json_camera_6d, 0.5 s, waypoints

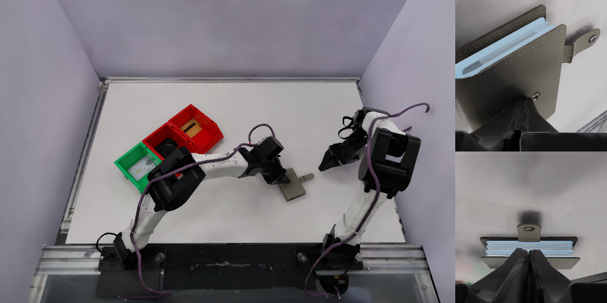R 339 57 1012, -31 59 75, 37 80 -48, 0. L 206 97 1005, 61 19 77, 71 -57 -42, 0. Camera 948, 0 -51 -86
{"right": {"position": [0.339, 0.057, 1.012], "rotation": [0.876, -0.130, 0.464, 0.370, 0.797, -0.477], "gripper": 0.000}, "left": {"position": [0.206, 0.097, 1.005], "rotation": [-0.355, -0.802, 0.480, 0.708, -0.566, -0.423], "gripper": 0.000}}

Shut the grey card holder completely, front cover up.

{"right": {"position": [0.339, 0.056, 1.008], "rotation": [0.881, -0.143, 0.451, 0.371, 0.800, -0.471], "gripper": 0.000}, "left": {"position": [0.202, 0.101, 1.010], "rotation": [-0.367, -0.801, 0.473, 0.721, -0.566, -0.399], "gripper": 0.000}}
